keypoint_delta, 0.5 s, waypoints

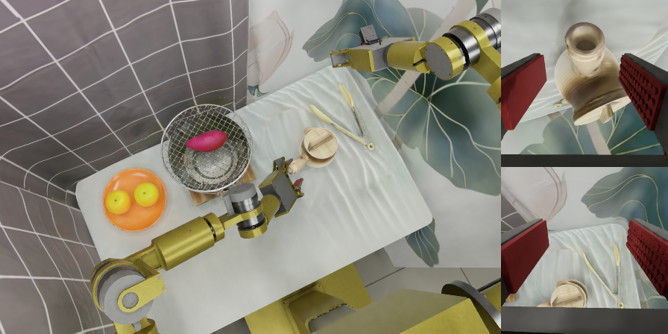R 225 823 478, -17 84 52, 95 0 31, 62. L 124 1131 267, 35 76 54, -48 -35 81, 58. Camera 1246, 0 97 24, 100 0 0

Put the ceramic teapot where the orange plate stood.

R499498500496499500504499502 L494485496498497506502502499
